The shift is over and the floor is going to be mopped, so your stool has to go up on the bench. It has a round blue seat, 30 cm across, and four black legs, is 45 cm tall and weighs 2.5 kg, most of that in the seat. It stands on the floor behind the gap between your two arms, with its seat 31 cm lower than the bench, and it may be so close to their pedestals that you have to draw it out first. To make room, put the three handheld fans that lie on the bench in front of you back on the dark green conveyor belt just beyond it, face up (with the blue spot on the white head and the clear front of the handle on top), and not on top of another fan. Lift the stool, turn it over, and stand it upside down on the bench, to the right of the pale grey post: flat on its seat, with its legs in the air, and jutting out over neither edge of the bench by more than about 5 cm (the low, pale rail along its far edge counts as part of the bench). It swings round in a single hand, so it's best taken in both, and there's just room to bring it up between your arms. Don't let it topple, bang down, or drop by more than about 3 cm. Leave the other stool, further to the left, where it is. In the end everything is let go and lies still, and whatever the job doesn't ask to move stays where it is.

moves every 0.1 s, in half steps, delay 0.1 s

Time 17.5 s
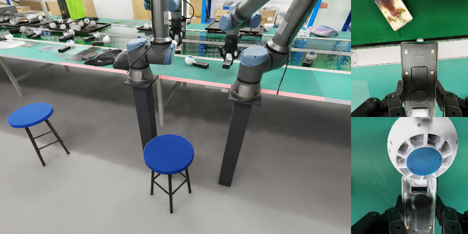C537 R584624550500600499591499458044 L505614626500600500592500462044

L671550635
L669562610
L658568586
L635568562
L605556540
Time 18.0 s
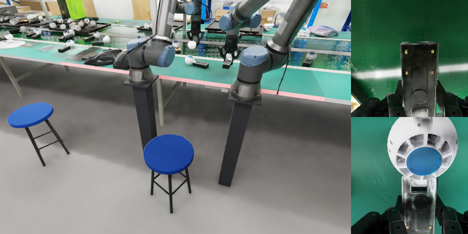C537 R584624550500600499591499458044 L542626654500600500592500462044

L565538521
L530516507
L509506501
hold
hold
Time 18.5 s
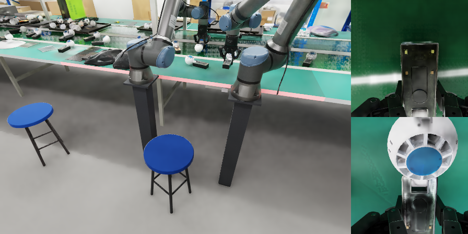C537 R584624550500600499591499458044 L553632658500600500592500462044

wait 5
R499496511
R498488539
R497476583
R500472626
R510476663
R528490688
R550506704
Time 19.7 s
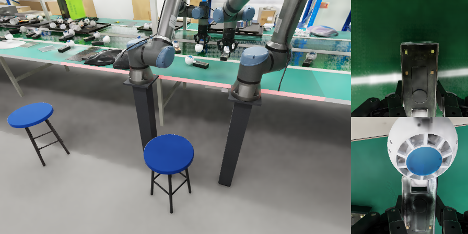C537 R585619580500600500591500458044 L553633658500600500592500462044

R572526706
R588542697
R599554674
R600558644
R586552607
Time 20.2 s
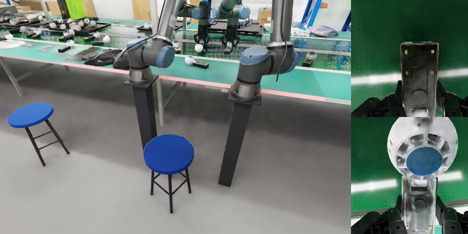C537 R601626619500600500591500458044 L553633658500600500592500462044

R558538563
R527518527
R508506506
hold
hold
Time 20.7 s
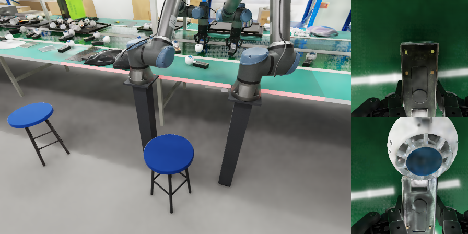C537 R611632630500600499591500458044 L553633658500600500592500462044

hold
R502512499 L500512500
R502524499 L500524500
R500530500 L500528500
R500518500500500500519 L499518498500500500519
R499508498500500500519 L499506498500500500519
R499502498500500500519 L500502500500500500519
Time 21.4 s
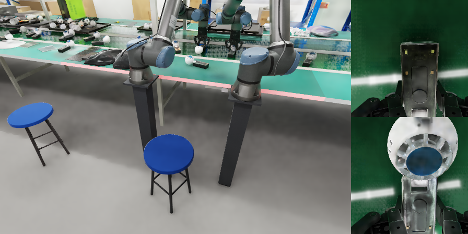C537 R611636630500600499591500458046 L553636658500600500592500462046

R499502498500500500515 L500502500500500500515
hold
hold
hold
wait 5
R500452500500500500511 L498454501500500500512
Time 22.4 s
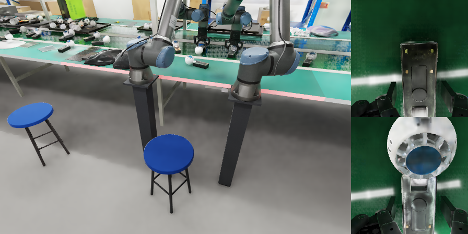C537 R611637630500600499591500458063 L553636658500600500592500462063

R500406500500500500511 L500408500500500500512
R493374483503500501524 L495372483502500499525
R487380464503500501514 L487376464502500499514
R488426468500500500513 L488422468502500499513
R496468487 L494466487
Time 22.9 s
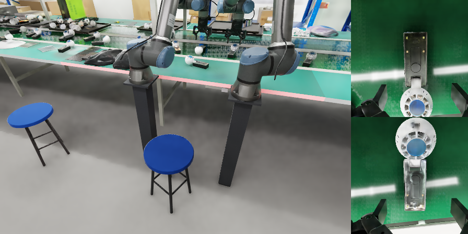C537 R610616626500600500591500458087 L552617654500600500592500462087

L500498500
hold
hold
R486500496500494500500
R444500482500476500500
R386498459500450500500
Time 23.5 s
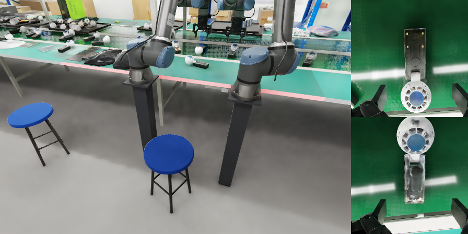C537 R608615625500600499592500460087 L551615653500600500592500462088

R338496432500426500500
R310498405501408502500
R302502380501396502500
R311504361501390502500
R331506352502392499500
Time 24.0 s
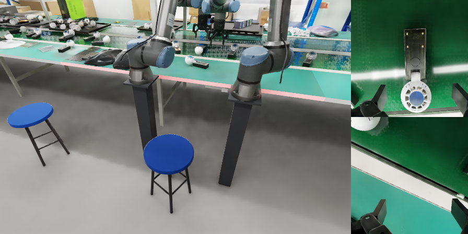C537 R570615606500600499597500523087 L551615653500600500592500462088

R361510353502398499500
R393512368500412500500
R426510393500430500500
R455506432500456500500
R481502468500480500500
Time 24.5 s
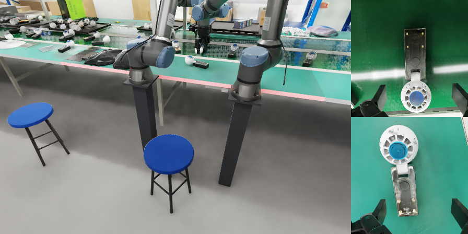C537 R543617576500600500559500581087 L551615653500600500592500462088

R496500493
hold
hold
hold
R498512501500500500483
R497524499500500500483
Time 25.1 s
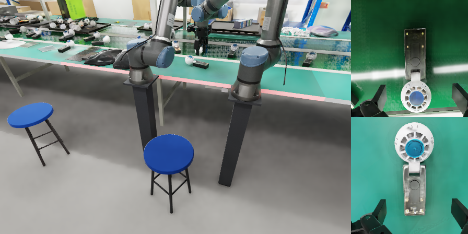C537 R542618574500600500555500584087 L551615653500600500592500462088

R496534499500500500483
R497534497
R495534497
R497536497
R497528499
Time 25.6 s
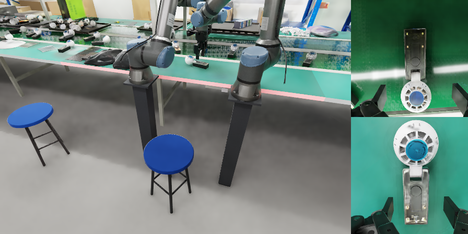C537 R541624574500600500555500584070 L551615653500600500592500462088

R499528498500498500495
R499528498500498500495
R499534498500498500495
R499534498
R499536498
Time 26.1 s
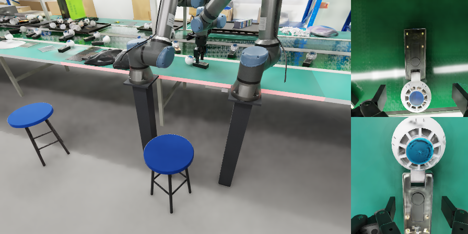C537 R541631574500600500554500584065 L551615653500600500592500462088

R499532498
R500520500500500500460
R502508499500500500460
R501502497500500500460
R501502497500500500460
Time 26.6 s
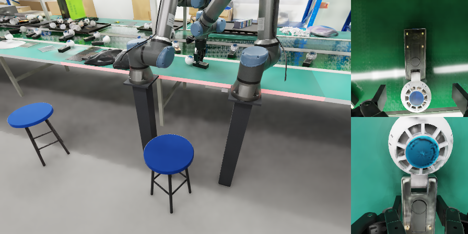C537 R540635574500600500554500584046 L551615653500600500592500462088

R501502497500500500460
R502502499500500500460
R502502499499500498460
R501500497
R501500497
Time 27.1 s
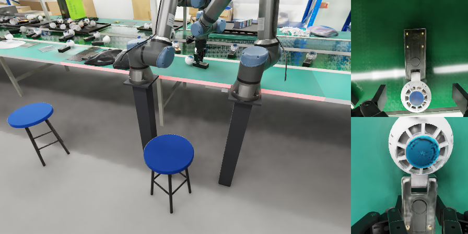C537 R541635574500600500554500584044 L551615653500600500592500462088

R500500500
hold
R500454500
R500406500
R496366501
R497366503
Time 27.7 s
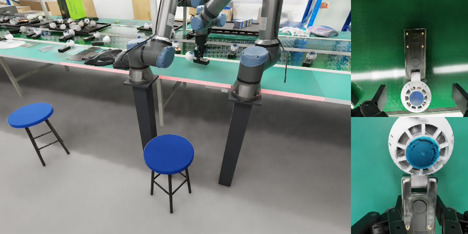C537 R541625573501600500554500584044 L551615653500600500592500462088

R497414503
R499464503
hold
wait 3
R506500506
R527498527
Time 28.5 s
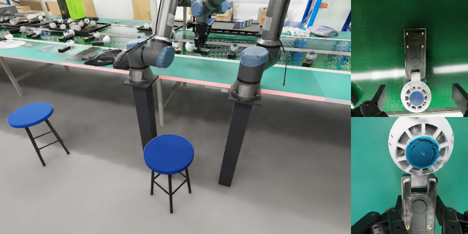C537 R541612574500600500554500584044 L551615653500600500592500462088

R560498556
R598498582
R632500599
R666500605
R695502604
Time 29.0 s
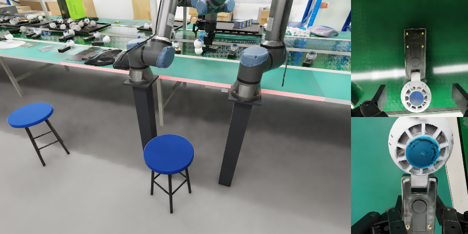C537 R560612589500600500554500584044 L551615653500600500592500462088

R720504592
R736508576
R742508555
R737510532
R719510510
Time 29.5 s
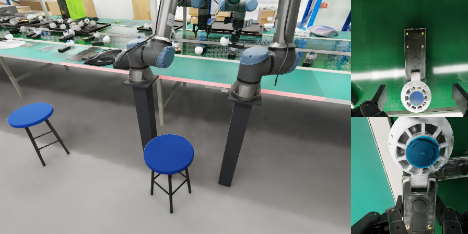C537 R611613607500600500554500584044 L551615653500600500592500462088

R688510497
R646508489
R590504492
R541502496
R508498499
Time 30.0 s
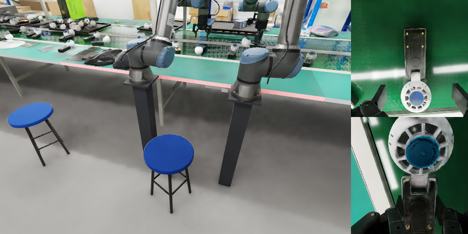C537 R646615606500600500554500584044 L551615653500600500592500462088

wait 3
R500510500
R500522500
R501534502
R500536500
R500536500
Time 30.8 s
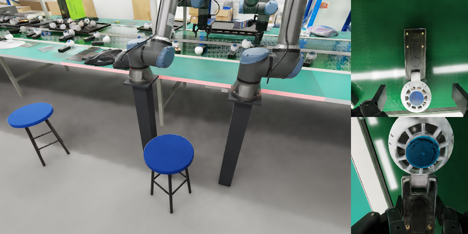C537 R646620606500600500554500584044 L551615653500600500592500462088

R500534500
R500534500
R500524500
R500524500
R500526500
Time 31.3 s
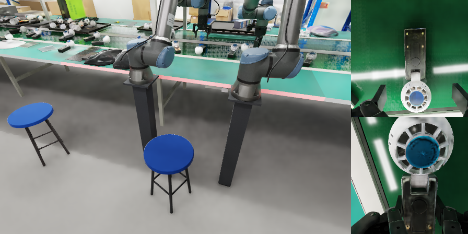C537 R646625606500600500554500584044 L551615653500600500592500462088

R500536500
R500536500
R500536500
R500534500
R500534500
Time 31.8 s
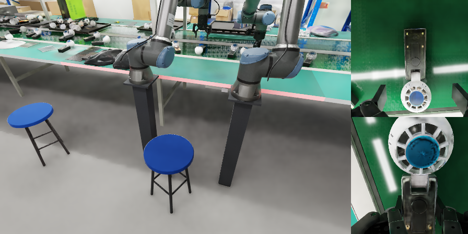C537 R646633606500600500554500584044 L551615653500600500592500462088

R500524500
R500512500500500500519
R500502500500500500519
R500502500500500500519
R500502500500500500514
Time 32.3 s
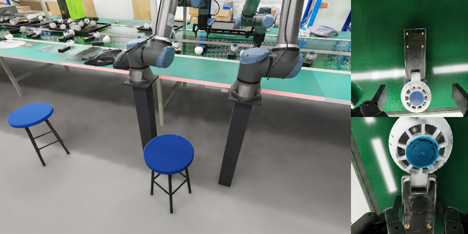C537 R646636606500600500554500584061 L551615653500600500592500462088

hold
hold
hold
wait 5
R500454500500500500512
R500408500500500500512
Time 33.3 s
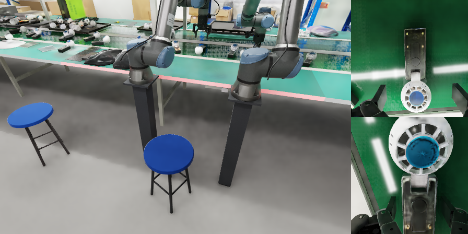C537 R646636606500600500554500584063 L551615653500600500592500462088

R495374483500500500525
R488378464500500500514
R488424468500500500513
R494466487
hold
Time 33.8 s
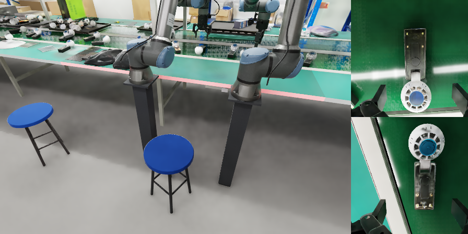C537 R645614602500600500554500584087 L551615653500600500592500462088

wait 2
L506498486501504502500
L520496445504514505500
L540492387507530508500
L552490326511546513500
L547488279516560516500
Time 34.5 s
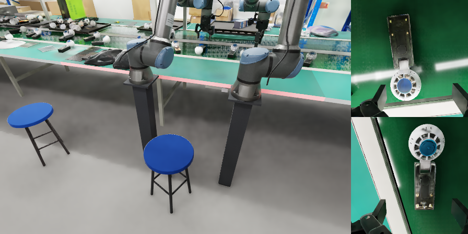C537 R645614602500600500554500584087 L557613636496600504585506448088

L530490245521570521500
L503490224523578520500
L472494219526582521500
L437498230528584521500
L407504255529582520500
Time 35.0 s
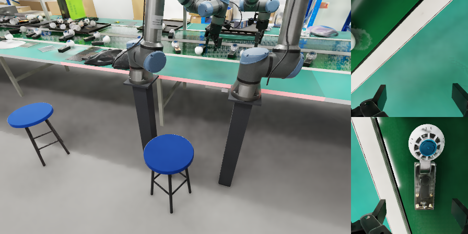C537 R645614602500600500554500584087 L558612580489596525544527414088

L386508287529580518500
L377512323528574514500
L377514365526564510500
L391516402521552508500
L414514435516540505500
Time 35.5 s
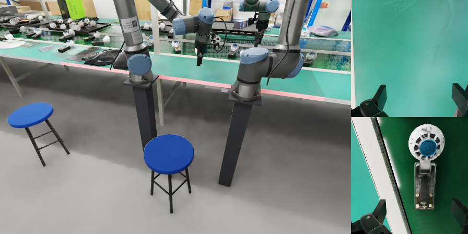C537 R645614602500600500554500584087 L532614538500587550487549414088

L446508463509526503500
L476504484505512503500
L495500497
hold
hold
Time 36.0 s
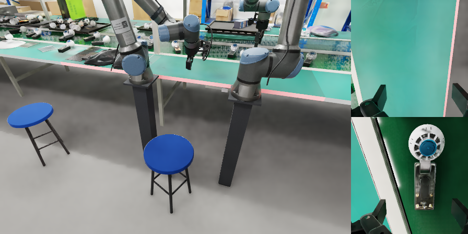C537 R645614602500600500554500584087 L523615531506584554473554420088

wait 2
L501502497
L506504487501504504500
L516510470502510512500
L524514450504516520500
L529522434506520525500
L532528414509526529500
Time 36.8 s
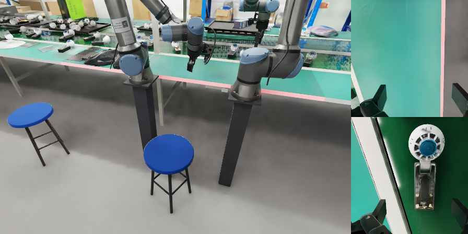C537 R645614602500600500554500584087 L526617525502583555463552423088

L531534398513530534500
L526542378518534538500
L518550364523538539500
L506560347527544540500
L490568335533548538500
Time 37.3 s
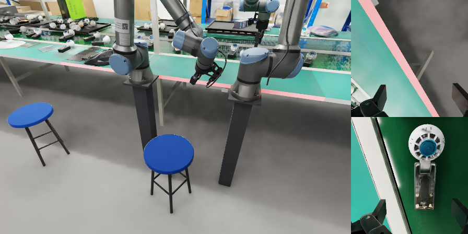C537 R645614602500600500554500584087 L532626499496575566432546443088

L472576326539552538500
L450584323544554534500
L428592326549558529500
L404600331552560523500
L385606342554562518500
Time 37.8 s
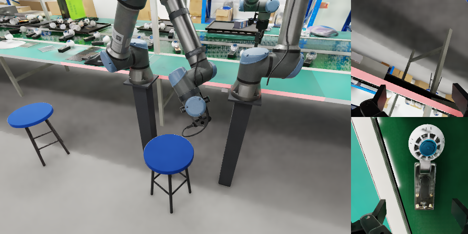C537 R645614602500600500554500584087 L522644459512549586407535493088

L367610358553562515500
L352614379554564510500
L345614400552562505500
L341612423551562501500
L345608447546558498500
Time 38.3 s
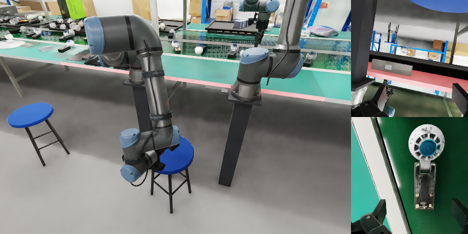C537 R645614602500600500554500584087 L487672428556511582418515555088

L353602467541556497500
L367594484536550495500
L381584496533546492500
L399572507529538491500
L420560511523532493500
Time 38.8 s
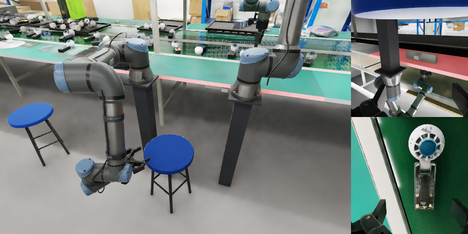C537 R645614602500600500554500584087 L459691424582489556443499582088

L443544512516522497500
L467528508510514497500
L487512504504506499500
L497504503
hold
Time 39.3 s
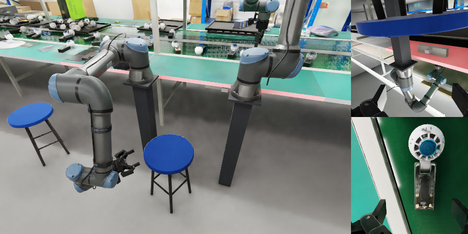C537 R645614602500600500554500584087 L449698425588482543455492589088

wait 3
L500510500
L503538501501498496500
L506578506503498491500
L511612522506498486500
L514630538507500483500
